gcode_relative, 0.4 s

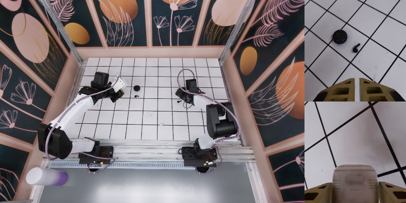R 372 -225 58, 57 20 -80, -36 -81 -46, 45. L 314 151 183, 49 -46 -74, -79 -60 -14, 0. Camera -186 -53 947, 49 2 -87, 1 -100 -2

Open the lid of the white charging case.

T1 G91 G1 X-15.1 Y44.0 Z3.8 A3.3 B-7.6 C14.1 S30.8
T2 G91 G1 X-11.8 Y-36.3 Z6.0 A4.0 B8.7 C-12.7 S0.0
